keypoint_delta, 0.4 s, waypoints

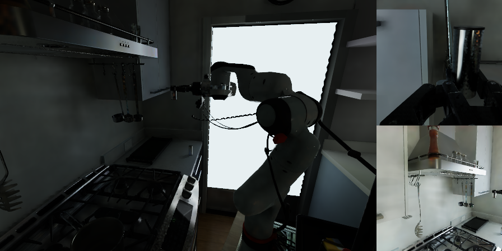R -86 105 1059, -97 0 22, -22 0 -97, 32. Camera 694, 0 30 96, 100 0 0

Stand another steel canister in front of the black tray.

R527636588492499467506499529
